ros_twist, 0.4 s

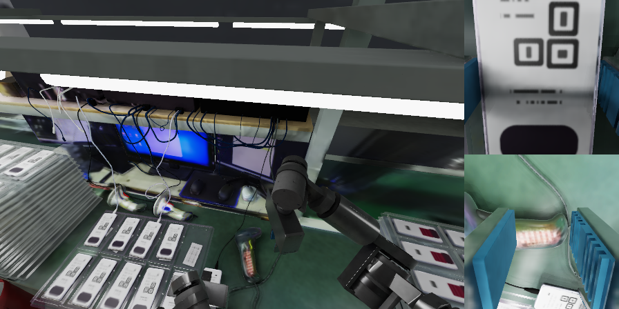R 353 -132 188, 1 -2 -100, -99 -13 -1, 30. L 257 76 40, 21 -3 -98, -16 -99 0, 62. Base. Camera 57 0 741, 80 0 -60, 0 -100 0

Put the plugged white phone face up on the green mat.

right_twist: {linear: {x: 0.000, y: 0.000, z: 0.000}, angular: {x: 0.00, y: 0.00, z: 0.00}}
right_gripper: {position: 0.029}
left_twist: {linear: {x: 0.000, y: 0.001, z: -0.015}, angular: {x: -0.01, y: 0.00, z: 0.00}}
left_gripper: {position: 0.050}
cmd_vel: {linear: {x: 0.000, y: 0.000}, angular: {z: 0.000}}
